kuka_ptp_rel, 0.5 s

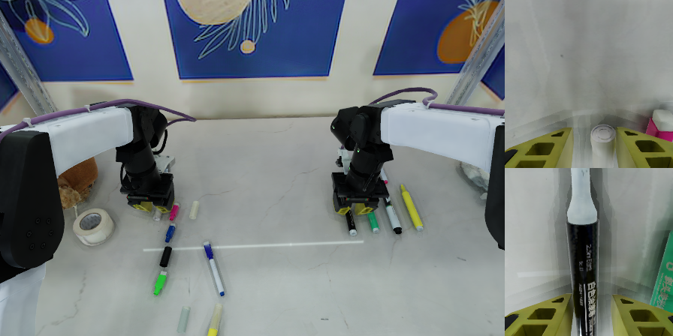R joints 15 131 102 -64 0 20, 413 -195 13, -4 -1 -100, -7 -100 1, 25. L joints -9 133 106 -63 0 -1, 439 239 13, -1 1 -100, -13 -99 -1, 27. Camera 40 38 560, 68 -3 -73, -4 -100 0

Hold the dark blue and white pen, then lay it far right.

R: PTP_REL {A1 14.33, A2 -7.45, A3 -3.92, A4 0.95, A5 1.51, A6 6.77}
R: GRIP(24.0)
L: PTP_REL {A1 11.43, A2 -2.90, A3 7.45, A4 -14.46, A5 21.65, A6 12.68}
L: GRIP(32.8)
